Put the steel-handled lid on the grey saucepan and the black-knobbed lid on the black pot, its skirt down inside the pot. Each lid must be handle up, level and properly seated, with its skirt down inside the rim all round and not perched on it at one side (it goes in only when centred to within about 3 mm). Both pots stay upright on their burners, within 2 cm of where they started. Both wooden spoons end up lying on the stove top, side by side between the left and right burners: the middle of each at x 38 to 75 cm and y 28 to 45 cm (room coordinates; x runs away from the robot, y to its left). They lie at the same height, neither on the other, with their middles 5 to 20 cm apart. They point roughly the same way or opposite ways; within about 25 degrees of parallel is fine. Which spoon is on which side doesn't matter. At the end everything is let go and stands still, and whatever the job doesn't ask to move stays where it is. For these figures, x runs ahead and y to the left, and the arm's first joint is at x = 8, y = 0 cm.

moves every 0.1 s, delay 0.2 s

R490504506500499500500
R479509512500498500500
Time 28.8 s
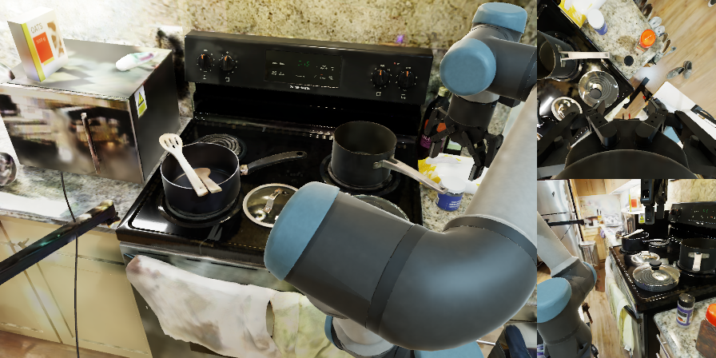C539 R592635426498600499557500418085

R461517522500496500492
R450522527500494500492
R440527532500493500488
R439528532500493500495
R437529533500494500490
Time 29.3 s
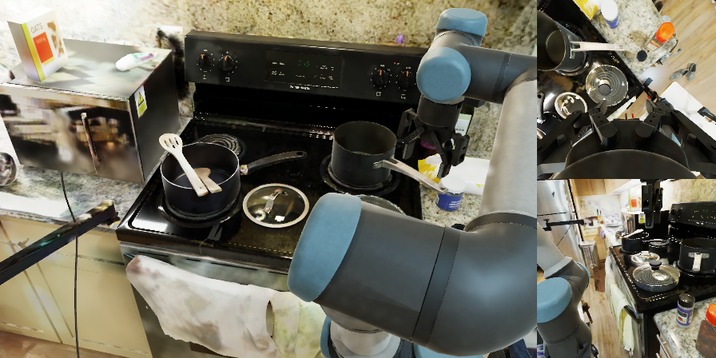C539 R578640435499600500562500421077

R437529533499493500494
R437530533499493500489
R438529533499493500494
R438528533500494500489
R438527534500493500494
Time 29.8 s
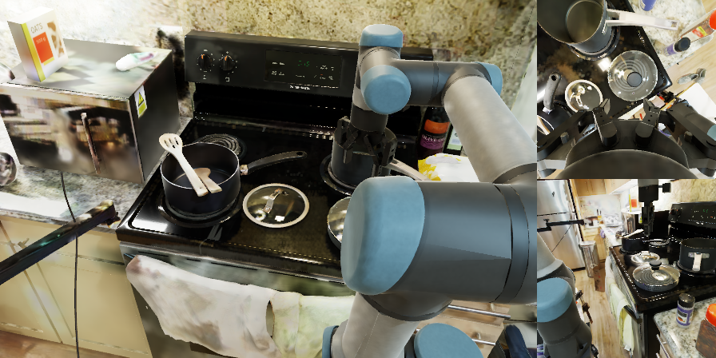C539 R549652450499600500570500429064

R438527534500493500489
R438527534500493500495
R441525531500494500491
R445524529500494499500
R459519522500495499493
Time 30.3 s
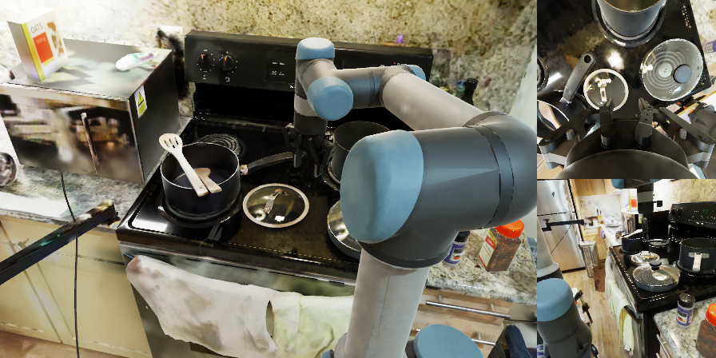C539 R521664466499600500577501436050

R470514516500497500500
R486507507
R493504503
R499502499
hold
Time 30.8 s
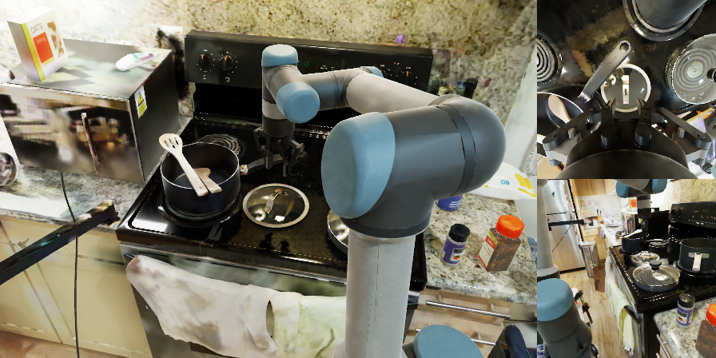C539 R507670474499600501580501440043

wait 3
R499514500499499499500
R499526501
R498540501500498500500
R498545500
R499541500
R500532500
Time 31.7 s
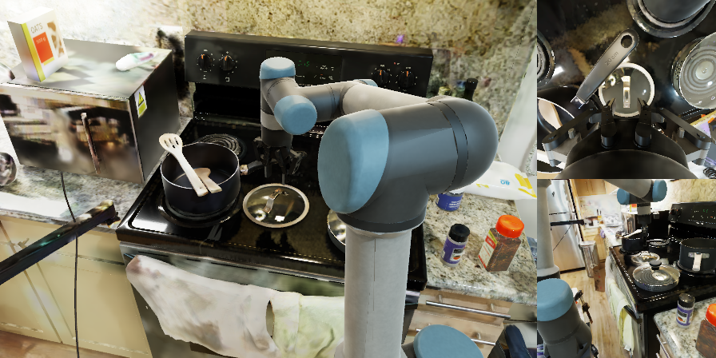C539 R506680475500600501581501442043

R500522499
R500519499
R501511499
R501506499
R501502499
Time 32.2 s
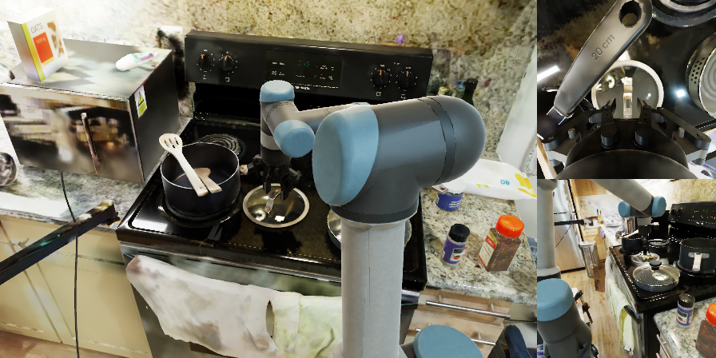C539 R505692475500600501581501442043

R501502499
R501501499499500499460
R500501499499500499460
R500500500500500500460
R500500500500500500473
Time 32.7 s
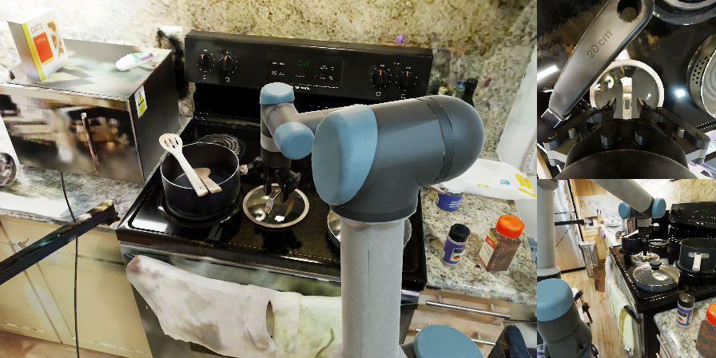C539 R506693475500600500581500442042

R500499500500500500484
R500499500500500500484
R500500500500500500484
hold
hold
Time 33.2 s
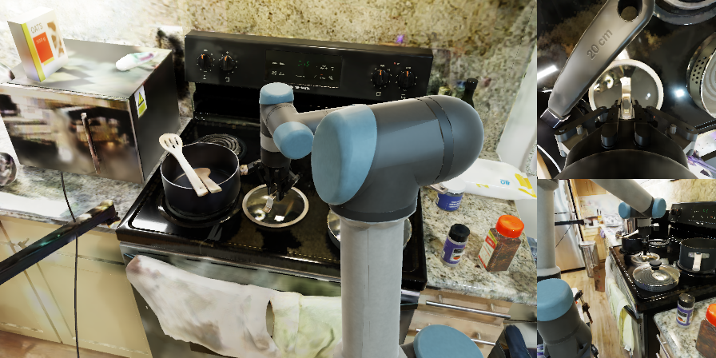C539 R505693475500600500582500442017

hold
hold
R506494494
R512489487
R521485478
R524485474
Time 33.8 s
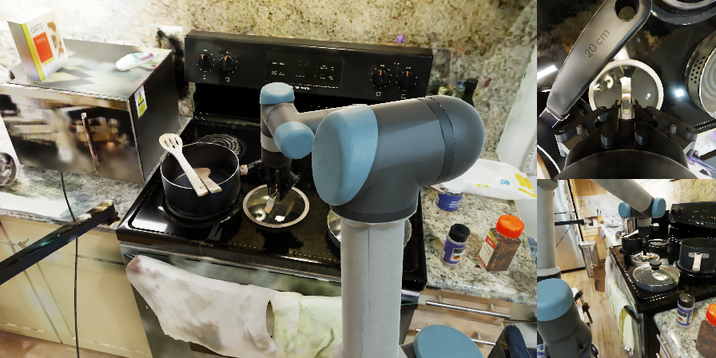C539 R507692474500600500582500442017

R519470480
R511456489
R505439496
R504432498
R504426500
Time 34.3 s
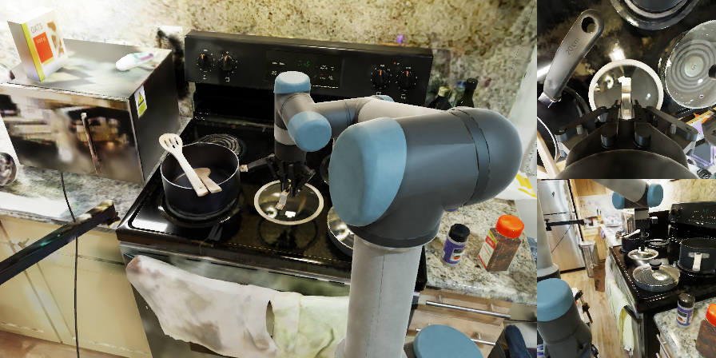C539 R514679465500600499582499442016

R505426501
R518438513
R530451524
R545474538
R550488543
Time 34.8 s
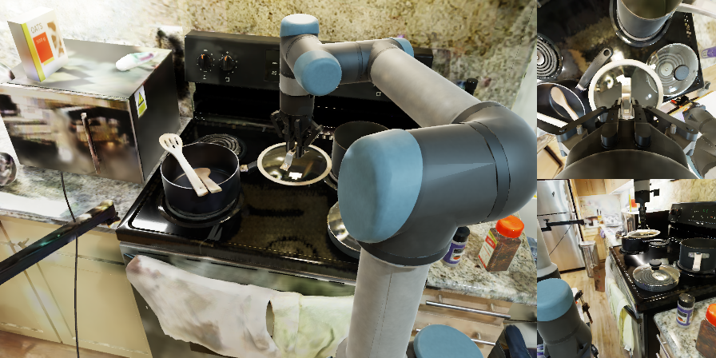C539 R518650467500600499582499442016

R554499547
R554500547
R554500548
R555500548
R551500544
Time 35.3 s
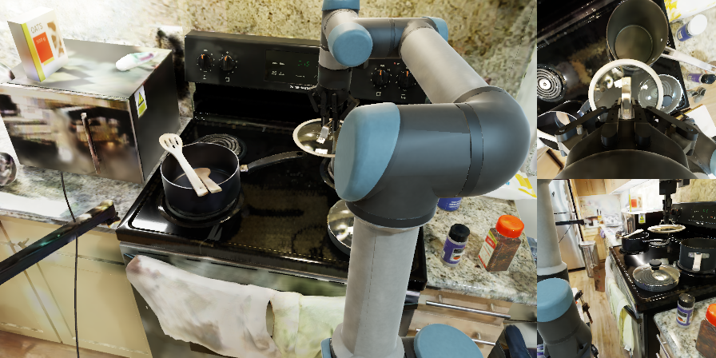C539 R541646487500600500582500442016

R547500540
R534500530
R525500522
R512500511
R506499505
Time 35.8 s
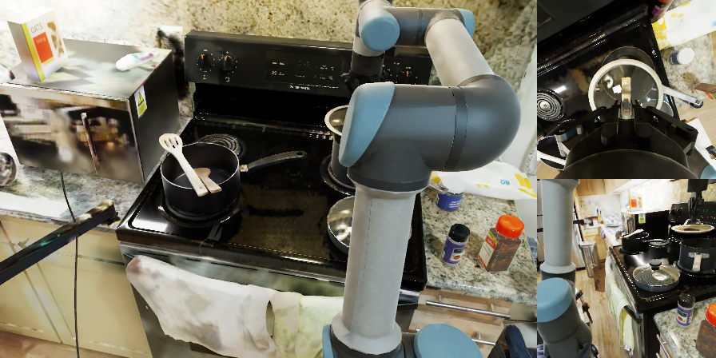C539 R561646504500600500581500442016

hold
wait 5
R505507505
R509515510
R513525515
R513529516
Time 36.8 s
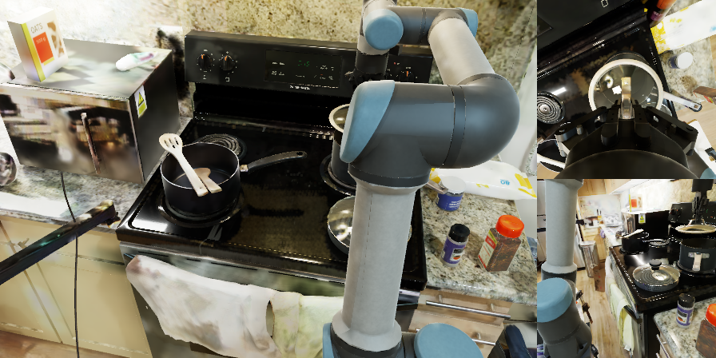C539 R564647507500600500582500442016

R510529511
R505527505
R501521500
R500517500
R500513500
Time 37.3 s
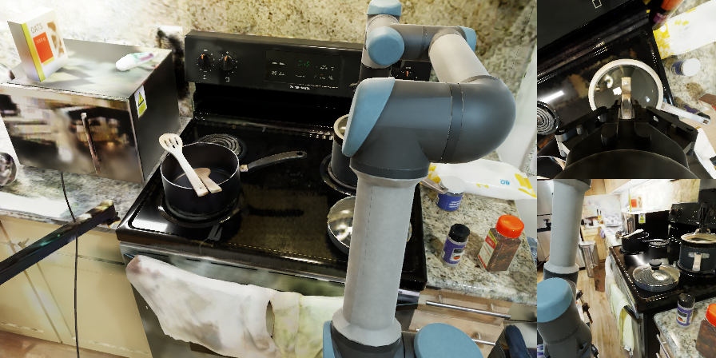C539 R568658512500600500582500442016

R500514500
R500510499
R500506499
R500503499
R500502499
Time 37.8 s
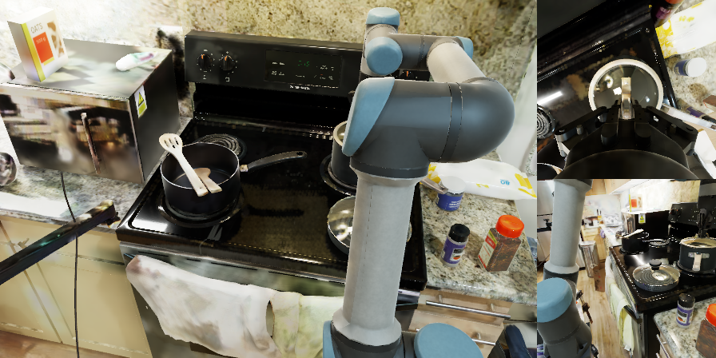C539 R568663512500600500582500442016

R500502499
R500502499
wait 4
R500500500500500500522
R500500500500500500522
R499488500500500500522
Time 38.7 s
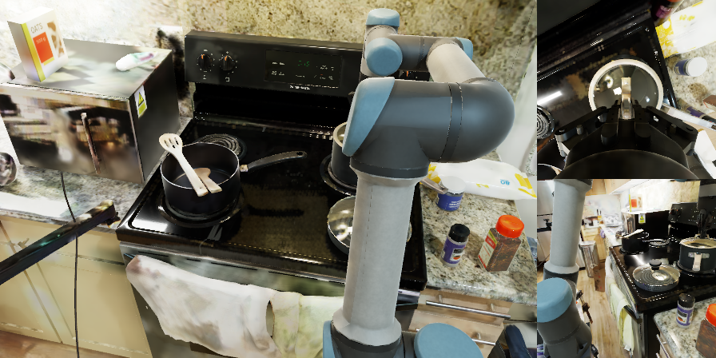C539 R568663512500600500582500442016

R499477500500500500513
R485468497500496500500
R470468494501492500500
R449478489501487500500
R438489487501484500500
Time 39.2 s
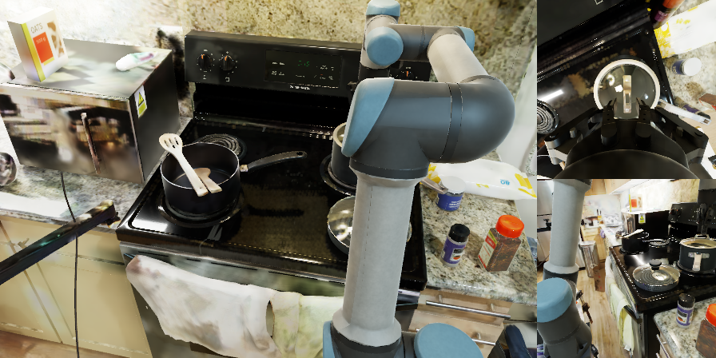C539 R566656511500600500583500444038

R430498485500482500500
R429498485500481500500
R429499484500482500500
R429499484500482500500
R430500485501482500500
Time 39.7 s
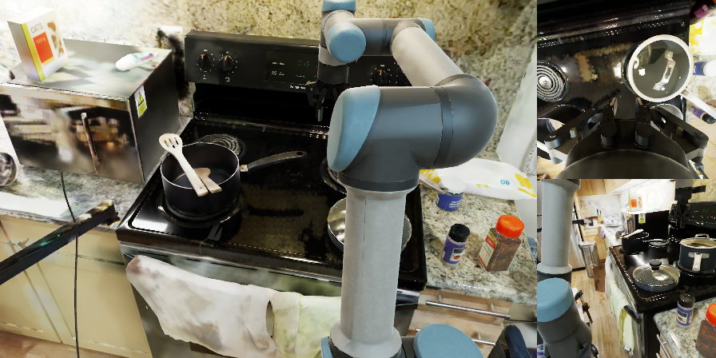C539 R538653506500600500594500467038

R430500486501482500500
R429500485500482500500
R429500485500482500500
R429500485500482500500
R430501486500482501500
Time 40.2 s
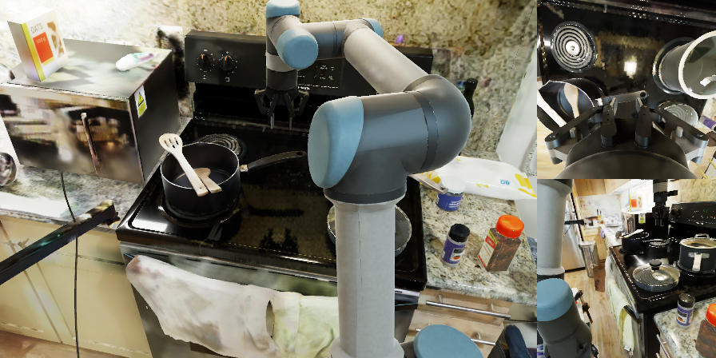C539 R506653499500600501600500495038

R429501486500482500500
R429501485500481500500
R429501485500482500504
R429501485500482500500
R434501486500484500500
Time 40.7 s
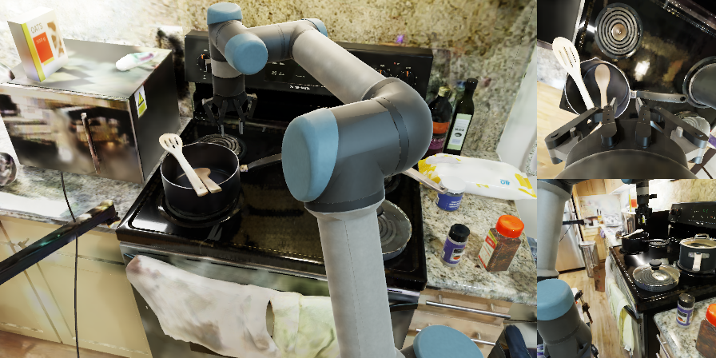C539 R474654492500600501597500524038

R440501486500484500500
R456500490500488500500
R466500492500491500500
R483500496500496500500
R492501497
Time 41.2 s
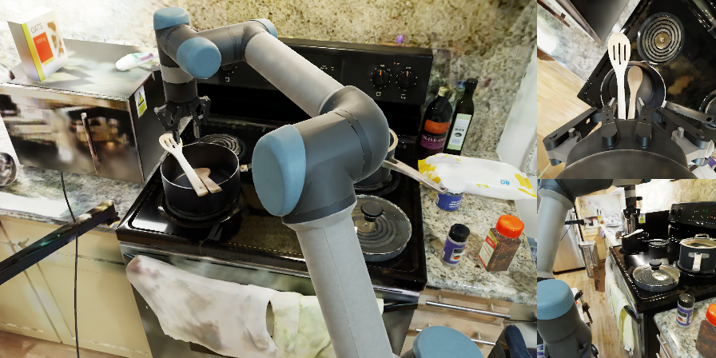C539 R449654487499600501589500545042

R499500499
hold
R499498499
hold
hold
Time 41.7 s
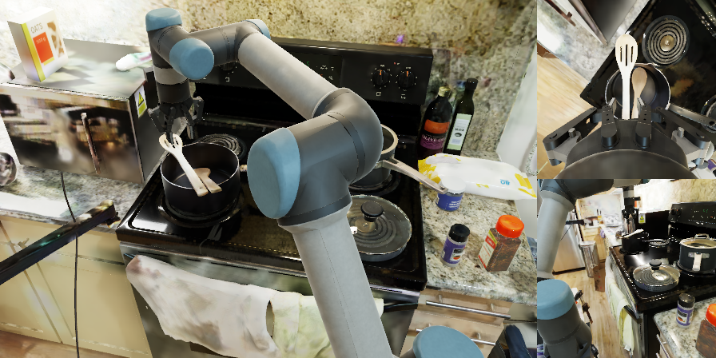C539 R445654486500600501588500548042

R498512501
R497524502
R496538503499500500500
R496544502
R497541501
R499533500
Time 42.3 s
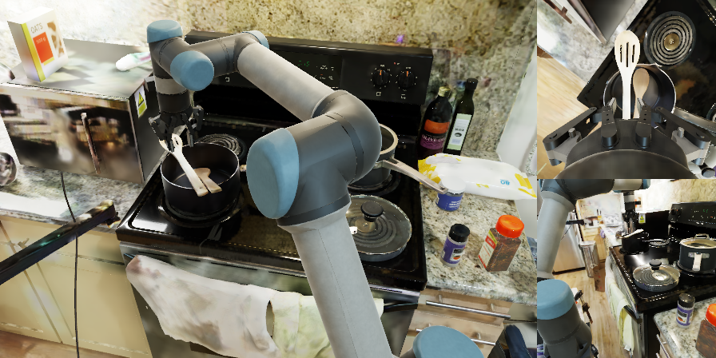C539 R444663487499600501588500548042

R500524500
R500521499
R500513499
R500507499
R500503500
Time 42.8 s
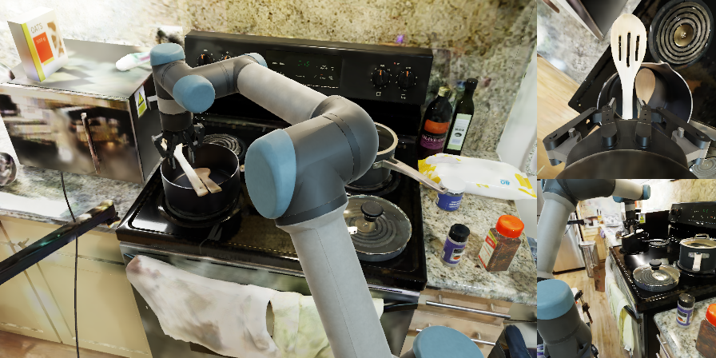C539 R444674487499600501588500548042

R500503500
R500502500499500500460
R500501500500500500460
R500500500500500500460
R501500500500500500475
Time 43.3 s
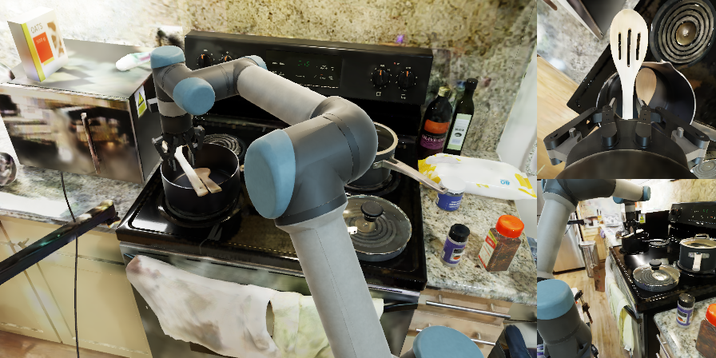C539 R444676487499600500588501548033

R501499500500500500481
R500499500500500500481
R500499500500500500481
hold
hold
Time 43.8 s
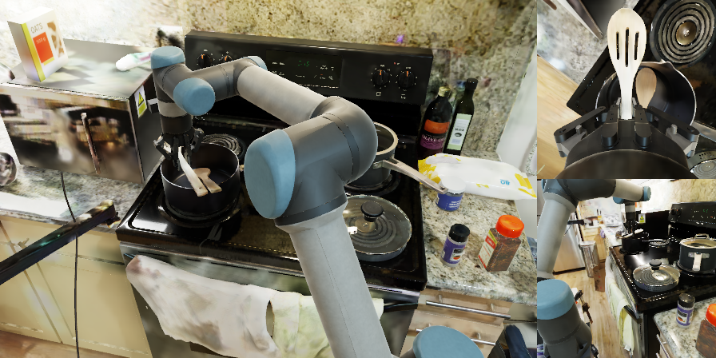C539 R444676487499600500588500548019

hold
R497489497
R493478493500501500490
R506461487500510500490
R521452484500518500490
R543456477501522500490
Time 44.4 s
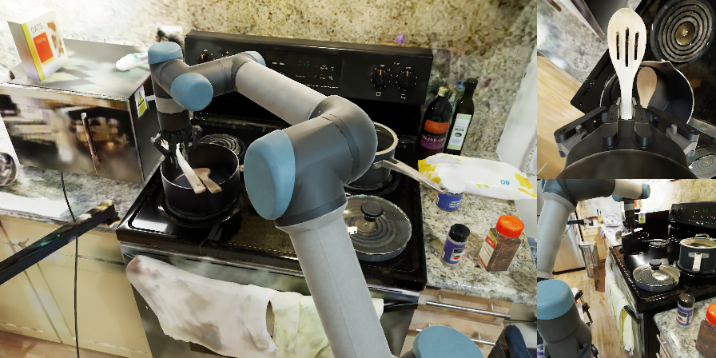C539 R443672485500600499588501547019

R554468473501521500490
R564485469500518500490
R566494469500516500490
R567502468500514500490
R567502468501515500490
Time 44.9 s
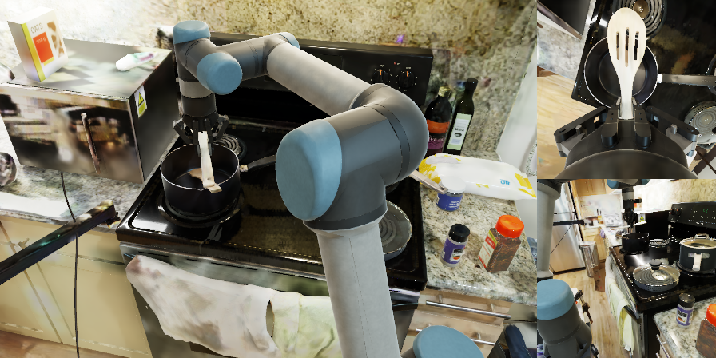C539 R464658474500600500598500518019

R567502468500515500490
R567502468500515500490
R567504468500515500490
R566506468501516500490
R558523472501513500490
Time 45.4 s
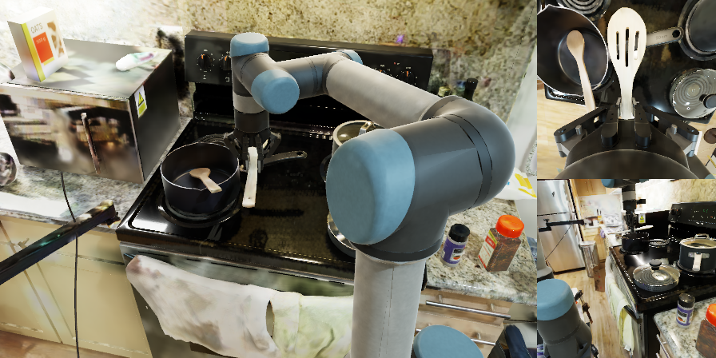C539 R495659459500600499600500495019

R550538476500510500490
R529556489500505500490
R514563499
R505555519
R508542531
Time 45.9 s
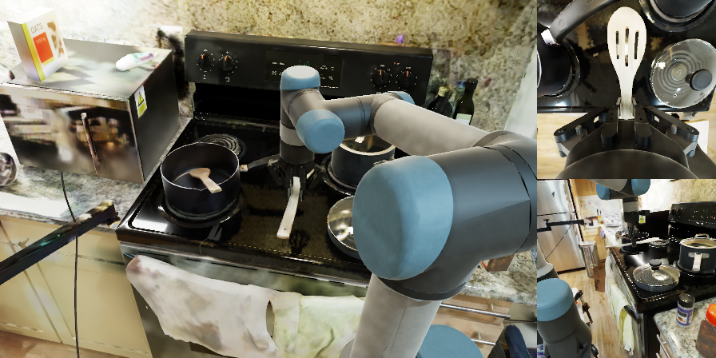C539 R516674450500600500598500479019

R510525542
R511518544
R510513545
R510514545
R507517533
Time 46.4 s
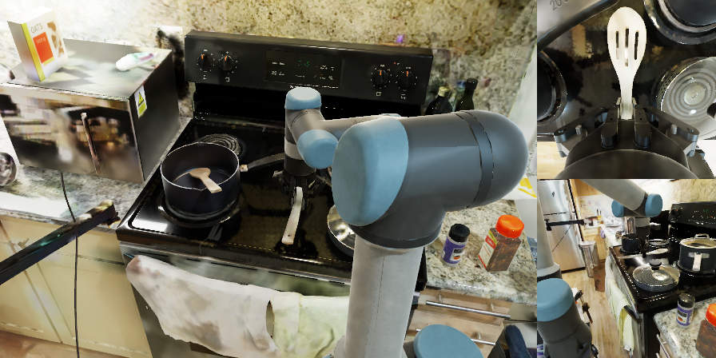C539 R520689463500600500598500479019

R505519521
R502518508
R501515504
R501509500
R501504500
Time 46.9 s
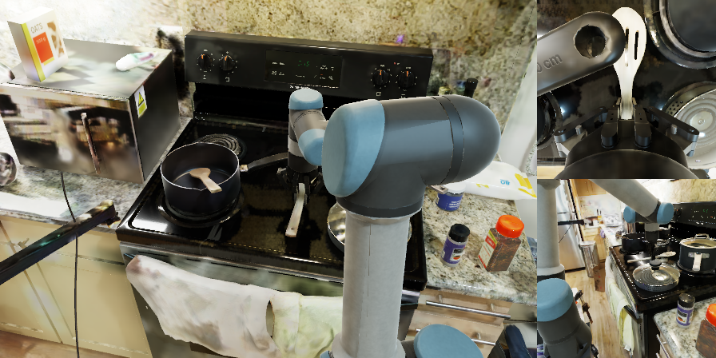C539 R522697476500600500598500479019

hold
hold
hold
R501501500500500500516
R501500500500500500516
R500489500500500500516
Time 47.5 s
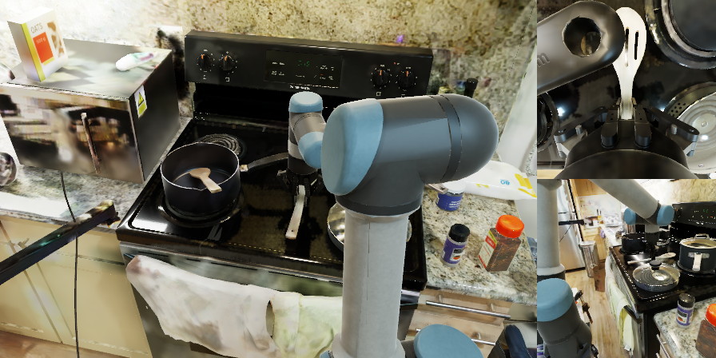C539 R522699476500600500598500479019

R500477500500500500508
R493459501
R486449501
R466447503495493500500
R452454503489486500500
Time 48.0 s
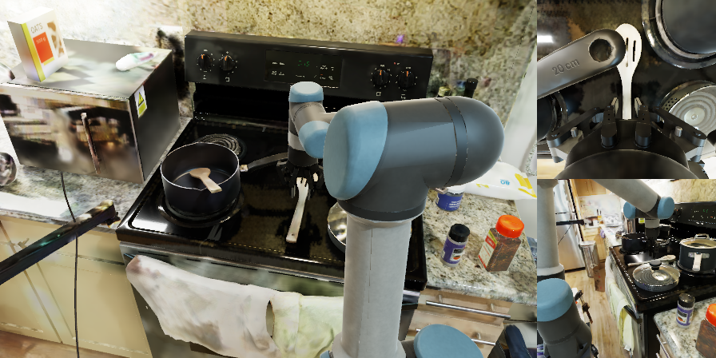C539 R521690476500600500598500479035

R439459504486483500505
R438462504487484499505
R436465504487484499507
R435468504486482499500
R433472504486483500500
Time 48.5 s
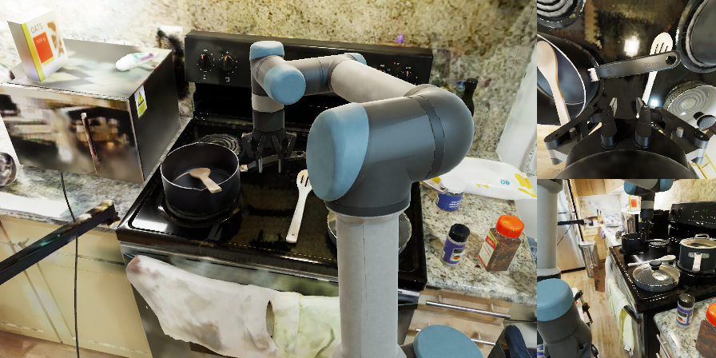C539 R499670477503598483600497499040

R432475504487484500500
R436483503488486500500
R439488503490487499500
R454496502492491499500
R465498502494493500500
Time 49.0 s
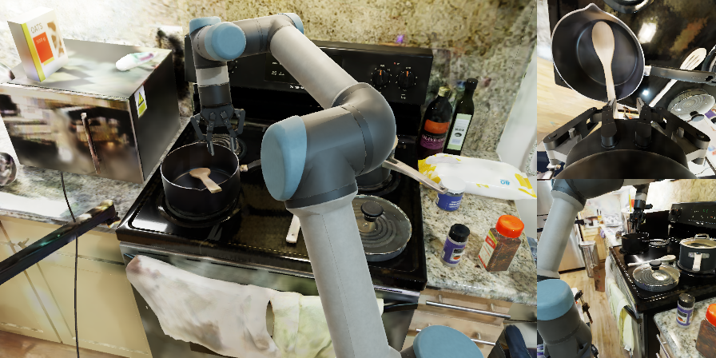C539 R470659479510593464597499525042

R483500500497497501500
R492501500
hold
R499498500
R499498499
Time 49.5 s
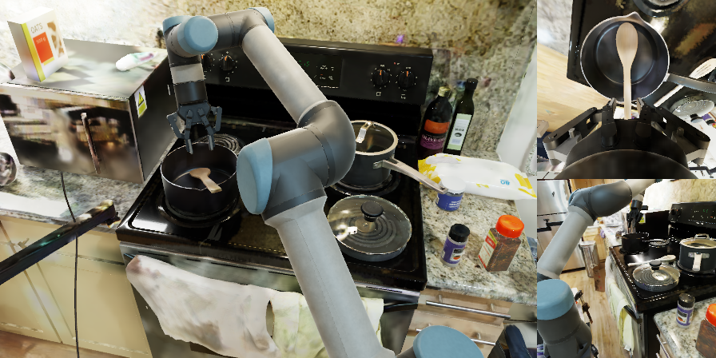C539 R459659480514590459595500532042

hold
hold
hold
hold
R502511495500499500500
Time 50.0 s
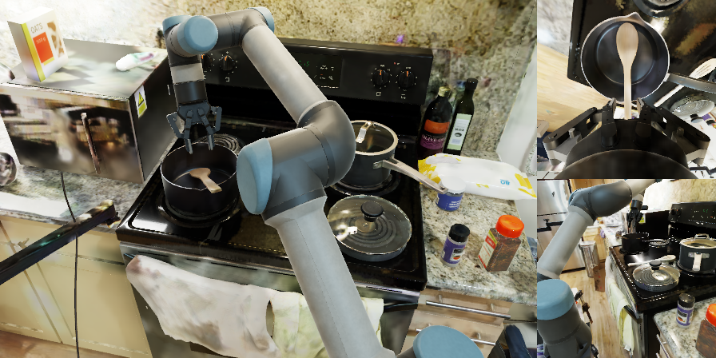C539 R458658479513590459595500532042

R504522490
R506535484
R507538483
R506533484
R505526487
R503518490
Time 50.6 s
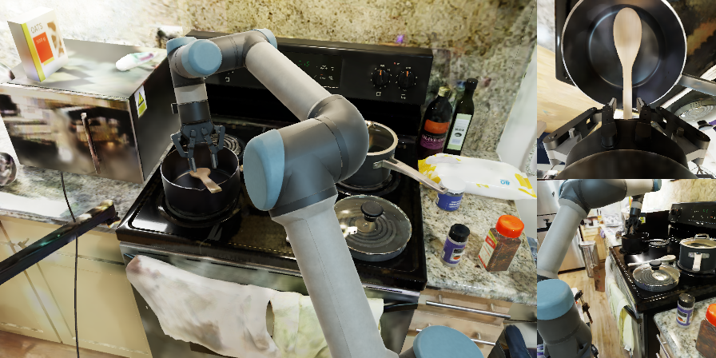C539 R461671474514590459594500533042

R503516492
R501508495
R501503498
hold
hold
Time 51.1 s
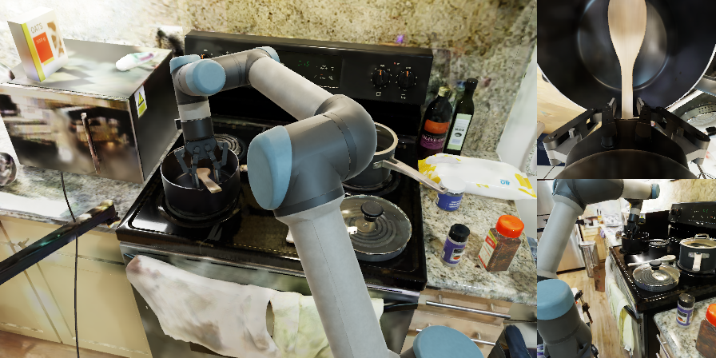C539 R462679471514590459594500533042

R500499500500499499460
R500499500500499499460
R500499500500500500460
R500501500500500500475
R500501500500500500479
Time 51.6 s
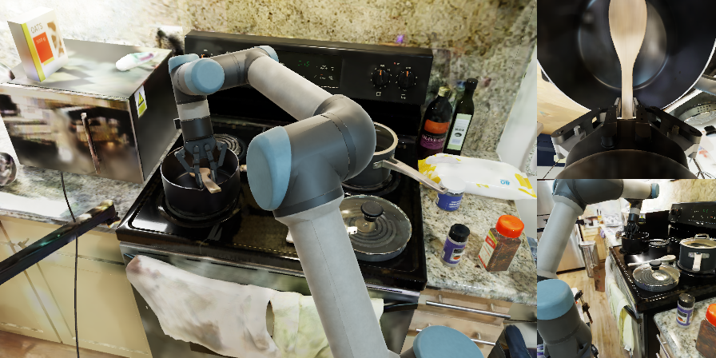C539 R462678471515590459594500533023

R500501500500500499479
R500501500499500500479
hold
hold
hold
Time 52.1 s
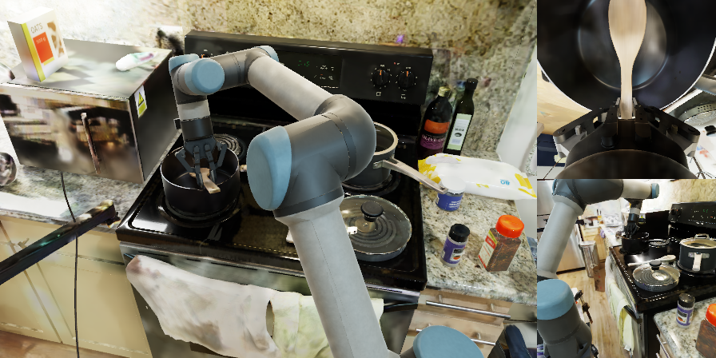C539 R462678470514590459594500533021

hold
R502489496
R503477492
R505454490504504500490
R506439491507508501490
R511429486511512501490
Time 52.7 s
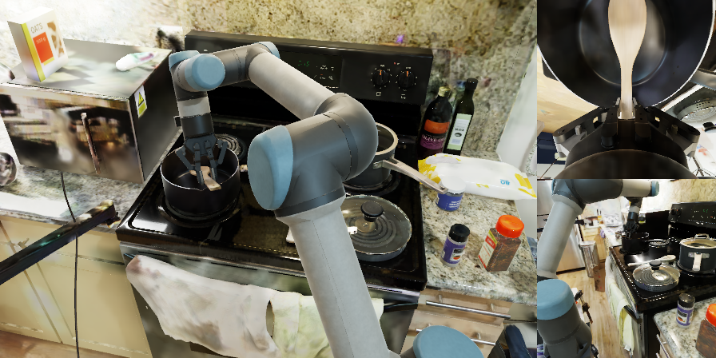C539 R463673469515590458594500533021

R515430482512513501490
R527451465515517501490
R536472452517520502490
R544493440517520502490
R544498441517519501490
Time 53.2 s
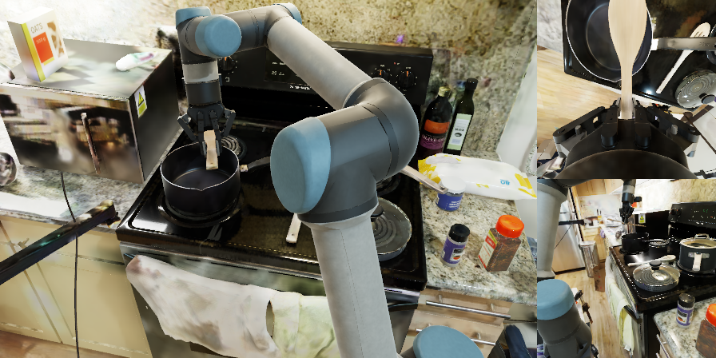C539 R470648459507596473599497513021

R543511443517519501490
R541520445518520501490
R530542458511513501490
R520556471505506501490
R508569488
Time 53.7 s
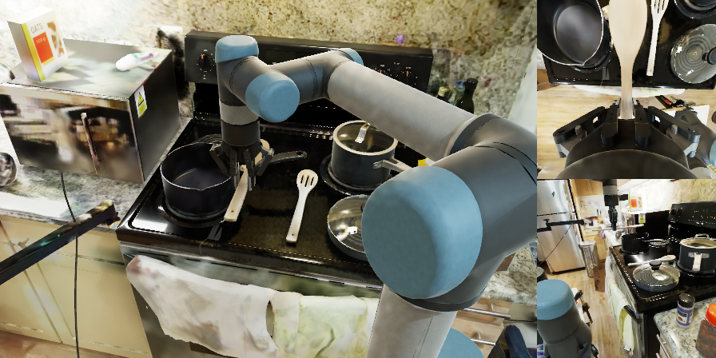C539 R489653434500600498598499481021

R504571496
R504560515
R507548528
R510527541
R510517544
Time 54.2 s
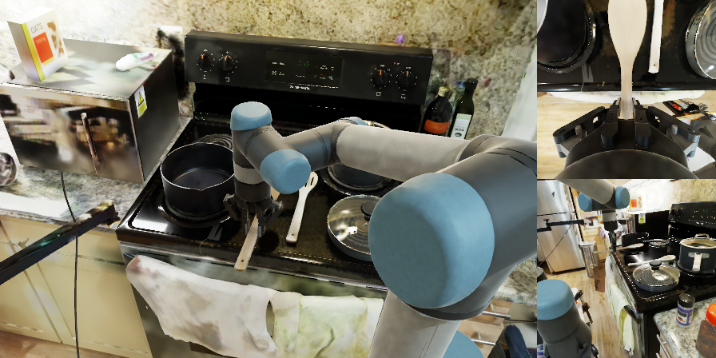C539 R493682432500600500598501479021

R511508547
R510507547
R510507548
R510507548
R510507548
